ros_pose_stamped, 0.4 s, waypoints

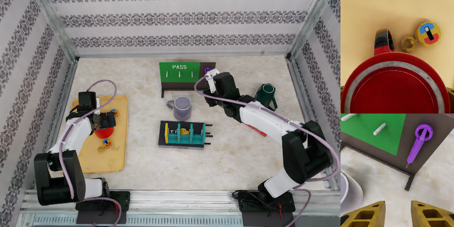R 402 -117 159, 75 22 -63, 38 -91 14, 25. L 298 346 85, 45 11 -89, 23 -97 -1, 85. Camera -185 17 963, 51 3 -86, 1 -100 -3
right_pose: {position: {x: 0.4019, y: -0.1172, z: 0.1587}, orientation: {x: -0.877, y: -0.209, z: -0.431, w: 0.021}}
right_gripper: {position: 0.0249}
left_pose: {position: {x: 0.2977, y: 0.3460, z: 0.0847}, orientation: {x: -0.965, y: -0.111, z: -0.235, w: 0.031}}
left_gripper: {position: 0.0847}

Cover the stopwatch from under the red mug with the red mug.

right_pose: {position: {x: 0.3446, y: -0.1220, z: 0.1550}, orientation: {x: -0.850, y: -0.403, z: -0.335, w: 0.058}}
right_gripper: {position: 0.0240}
left_pose: {position: {x: 0.3127, y: 0.3554, z: 0.1160}, orientation: {x: -0.947, y: -0.123, z: -0.293, w: 0.045}}
left_gripper: {position: 0.0781}
